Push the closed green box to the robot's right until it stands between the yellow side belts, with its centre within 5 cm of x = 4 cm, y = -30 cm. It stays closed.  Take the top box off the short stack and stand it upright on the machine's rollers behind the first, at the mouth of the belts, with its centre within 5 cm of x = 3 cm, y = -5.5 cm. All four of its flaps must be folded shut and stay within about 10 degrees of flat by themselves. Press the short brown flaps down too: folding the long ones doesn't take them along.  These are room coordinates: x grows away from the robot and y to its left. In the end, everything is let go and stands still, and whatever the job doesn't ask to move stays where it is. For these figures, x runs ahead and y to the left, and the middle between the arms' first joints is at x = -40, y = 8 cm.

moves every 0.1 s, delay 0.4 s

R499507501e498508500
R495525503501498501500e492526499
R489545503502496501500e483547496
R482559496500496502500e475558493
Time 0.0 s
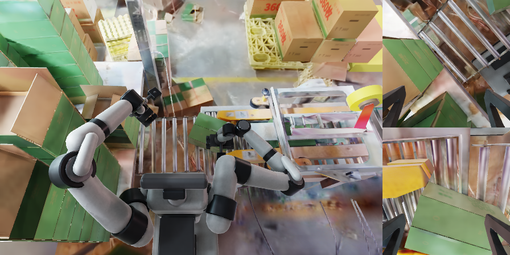C562 R534773363501600498400501502090e592716304 L447713379501595531572521434089e427633290

R477554493499496502500e472553492
R482536494499497502500e479535494
R491515497e490515497
R498504499
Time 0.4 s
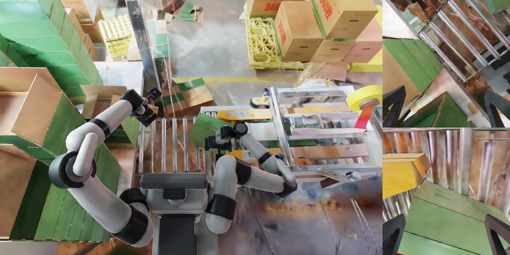C562 R531788365501600502400501498090e588726304 L447713379501595531572521434089e427633290

R502502501
R502502501
R502501500
hold
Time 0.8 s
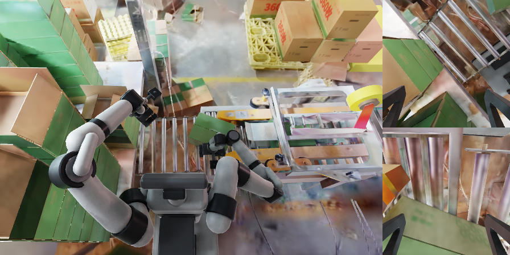C562 R526797363499600500400499495090e582737302 L447713379501595531572521434089e427633290

hold
R501512505
R501524510
R499524514
R495519514500500501500e494498516
R495509517e500489520
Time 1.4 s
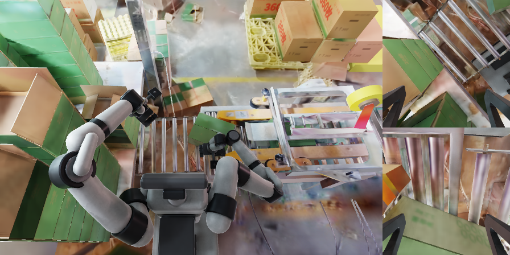C562 R528801365501600500400501495090e580739303 L447713379501595531572521434089e427633290

R500500519
R502497520
R498498518
R497498514e499491513
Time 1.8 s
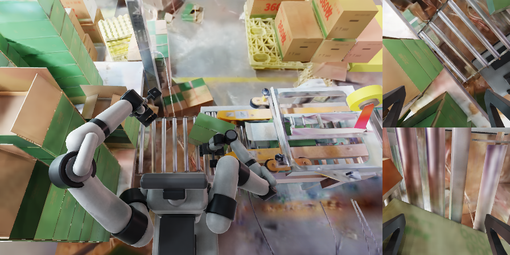C562 R526808369500600499400500494090e577741307 L447713379501595531572521434089e427633290

R497497509e503489510
R498479503
R498465496
R498458495
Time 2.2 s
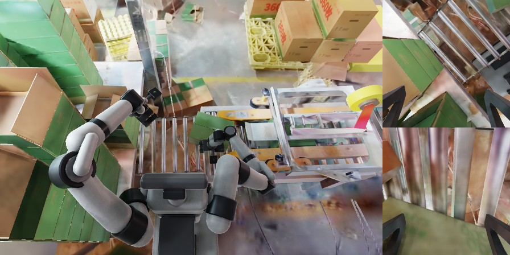C562 R526808374500600500400500494089e577737311 L447713379501595531572521434089e427633290

R498462494e518462506
R501480495e512473505
R503490501
R500497501
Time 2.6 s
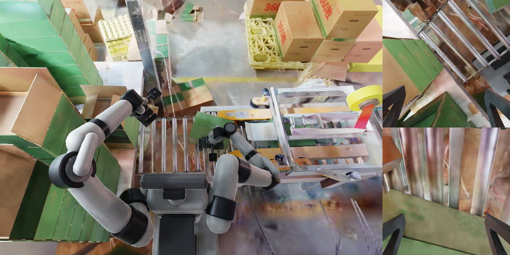C562 R525797374499600501400499495089e580731314 L447713379501595531572521434089e427633290

hold
hold
hold
hold
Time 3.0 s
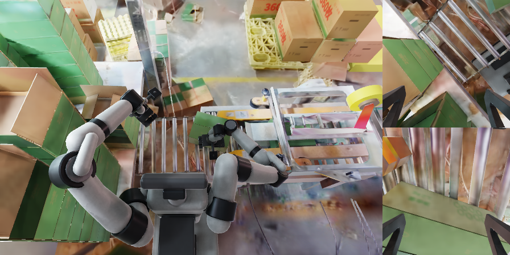C562 R526791373501600501400501494089e584724315 L447713379501595531572521434089e427633290

hold
hold
hold
R498501501500501500500e499501501
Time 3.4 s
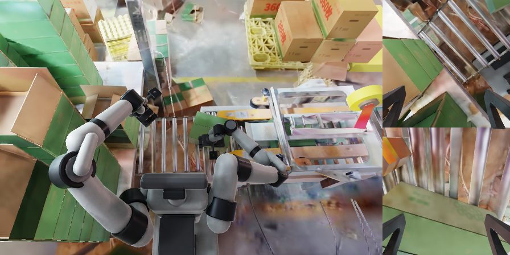C562 R525791373501600501400501495089e584724315 L447713379501595531572521434089e427633290

R495501503499503502500e498501503
R490501508498507503500e496502506
R484501514498511505500e493504509
R480499520498513507500e491504512
R476498522497516508500e489503514
R473499526496518508500e486503517
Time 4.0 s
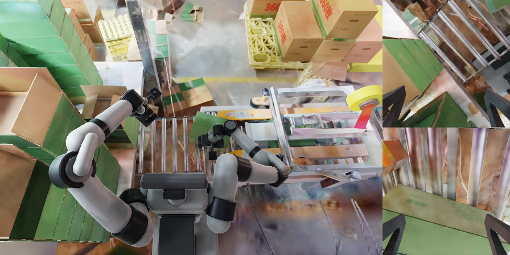C562 R523792373498600499400498500089e583724316 L447713379501595531572521434089e427633290

R469498528496519509500e484503519
R468498531496521508500e482502521
R467498532495522507500e479500523
R466498534494523506500e477499524
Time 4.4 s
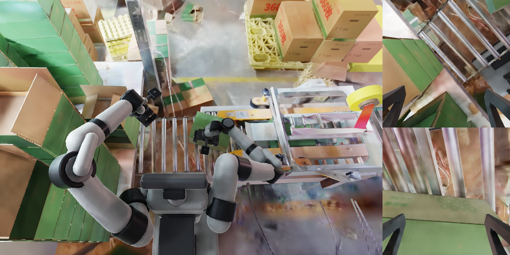C562 R514792381488599495403489523089e579725320 L447713379501595531572521434089e427633290

R467498534494523505500e475497525
R468499533495523504500e474495525
R471501531495523502500e473492525
R474501529494522500500e471490524
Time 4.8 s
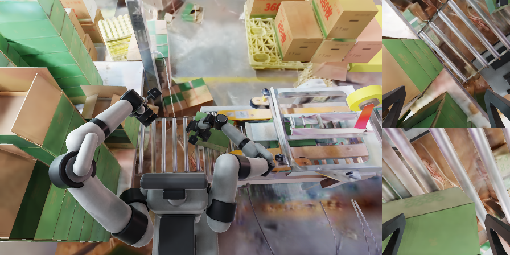C562 R502793392476597492418484554089e571726329 L447713379501595531572521434089e427633290

R477500528495522498500e470489524
R480500526496521496500e469487522
R484500522497520494500e469485520
R489499519498520492500e470484518
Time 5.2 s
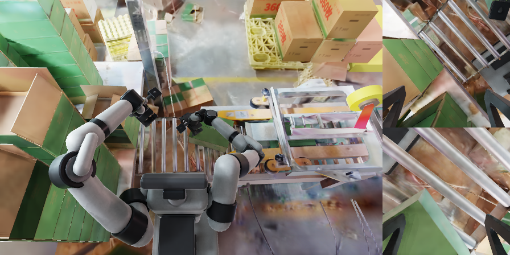C562 R490795405471595492445490583089e559723339 L447713379501595531572521434089e427633290

R493497517499519491500e471484515
R496496515500517491500e472484513
R499495513500515491500e473484511
R501494511501514491500e475485509
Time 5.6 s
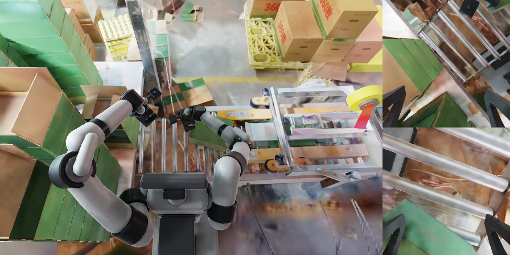C562 R485797411477597494469498595089e549718345 L447713379501595531572521434089e427633290

R502493510502512491500e478486507
R503492508502510492500e481488505
R503492507502508494500e485490504
R503494506502506495500e488492503
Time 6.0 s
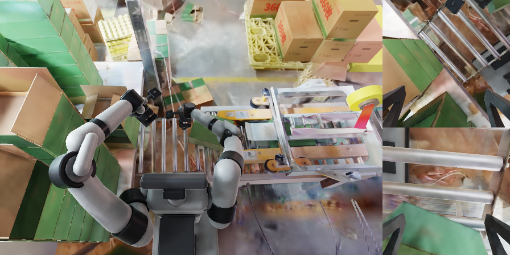C562 R486796416489599497493502600089e539713350 L447713379501595531572521434089e427633290

R502496504501504497500e492495502
R500497502e496498501
R500498502
R500499502
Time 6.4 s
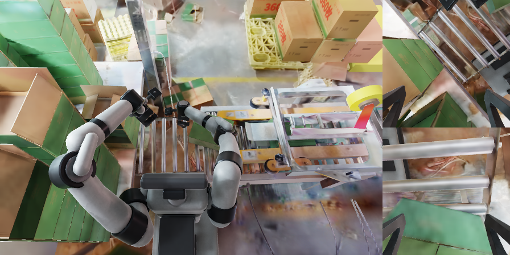C562 R488794417498600499505501600089e534709351 L447713379501595531572521434089e427633290

R500498502
R500499502
R500499502
hold
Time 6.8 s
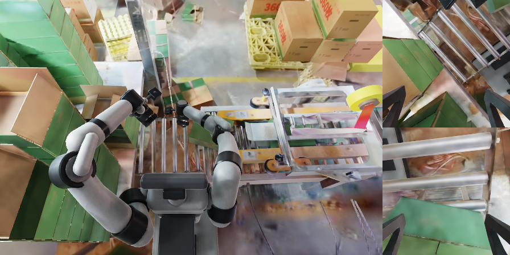C562 R487794417499600499507501600089e532709352 L447713379501595531572521434089e427633290

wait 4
R501512501
R502524501
R503535497
R502540494
R501529496
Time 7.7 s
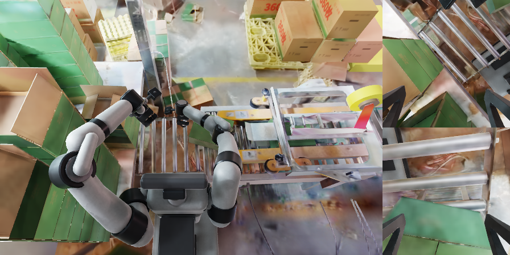C562 R488794419500600501507499600089e531710352 L447713379501595531572521434089e427633290

R504518495
R508513495
R512509493500498500500
R515506490
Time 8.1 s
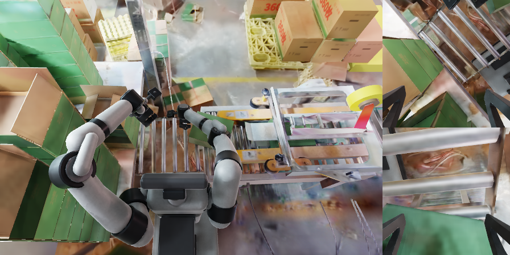C562 R491808418501600500508500600089e528714351 L447713379501595531572521434089e427633290

R515505488499498500500
R520505488
R524505488499499499500
R525505488
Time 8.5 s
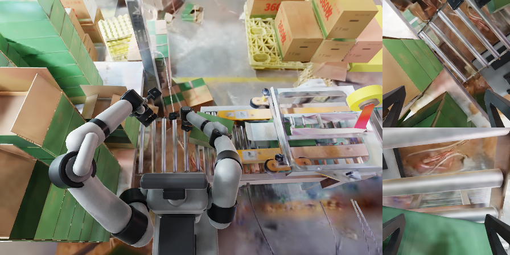C562 R492809417499600501504499600089e531716350 L447713379501595531572521434089e427633290

R525506488499499498500
R523505488
R522505487499499499500
R523505487
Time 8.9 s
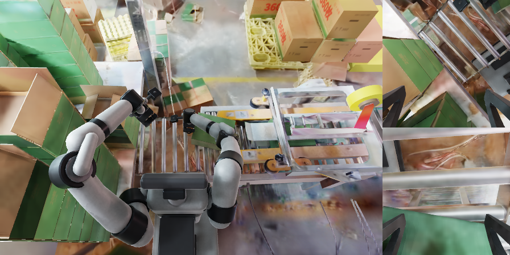C562 R497809413498600502501498600089e540715349 L447713379501595531572521434089e427633290

R524506487499499498500
R524506487
R524506486498499498500
R526507486
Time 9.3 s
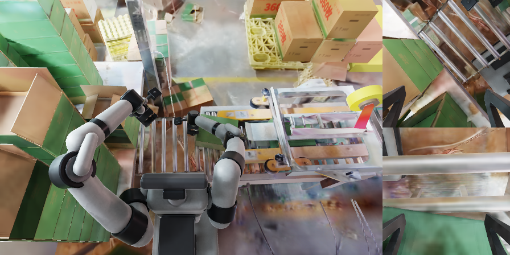C562 R501809410498600502499498600089e546714347 L447713379501595531572521434089e427633290

R525507485498499499500
R523506485
R524506486499499499500
R526507487
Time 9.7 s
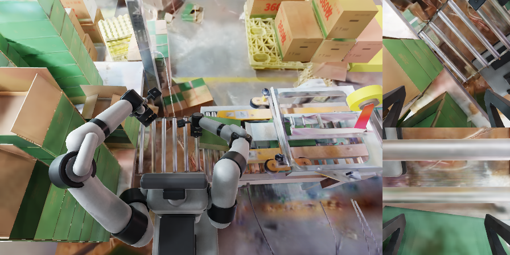C562 R507809407499600502496498600089e551713345 L447713379501595531572521434089e427633290

R528507488
R528507489
R525505490
R522504490
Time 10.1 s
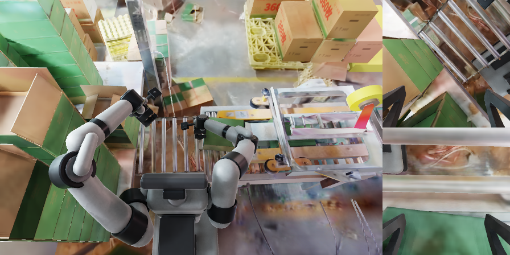C562 R512809404497600502494498600089e557711343 L447713379501595531572521434089e427633290

R521504491
R520503491
R520503490
R521503490
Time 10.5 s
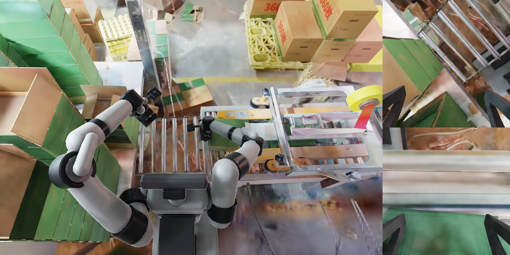C562 R521810401499600502495498600089e562710341 L447713379501595531572521434089e427633290

R523504492
R525504494
R526503496
R528502498
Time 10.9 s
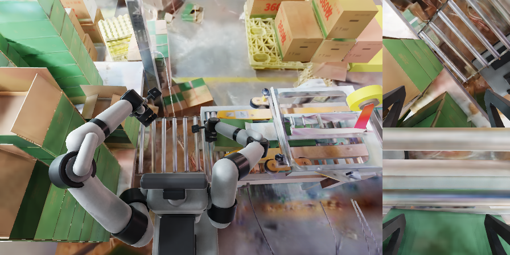C562 R529810399499600502495498600089e566708338 L447713379501595531572521434089e427633290

R532502499
R535503499
R533502498
R529501498
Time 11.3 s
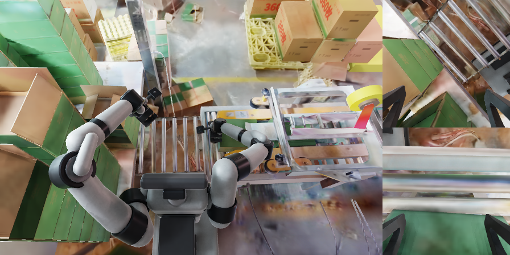C562 R535811398498600501493499600089e570706336 L447713379501595531572521434089e427633290

R511488498
R496474498
R485467500
R483469501
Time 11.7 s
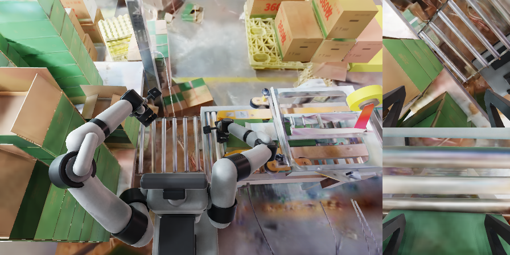C562 R546811399500600501495499600089e572703334 L447713379501595531572521434089e427633290

R491484497
R499497495
R502501495
R500502495
